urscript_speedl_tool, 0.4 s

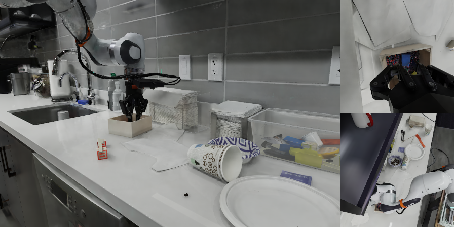R -158 239 920, -5 100 -8, -67 -9 -74, 37. Camera 288, -1 22 97, 100 3 0

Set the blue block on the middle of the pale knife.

speedl(in_tool([0.000, 0.000, 0.033, -0.01, 0.00, 0.00]), a=5)
rq_move(148)
